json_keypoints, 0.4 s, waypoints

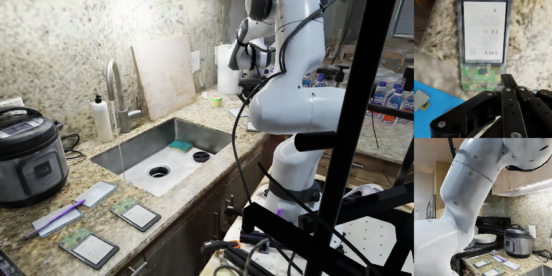R 326 -560 71, 0 0 -100, 94 35 0, 0. Camera -89 639 577, 42 -78 -47, -88 -48 0
{"arm": {"points": [326.4, -559.9, 190.5, 316.9, -563.5, 70.5, 335.9, -556.4, 70.5]}}

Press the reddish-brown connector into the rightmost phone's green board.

{"arm": {"points": [319.3, -576.2, 186.3, 309.3, -578.8, 66.3, 328.1, -572.0, 66.2]}}
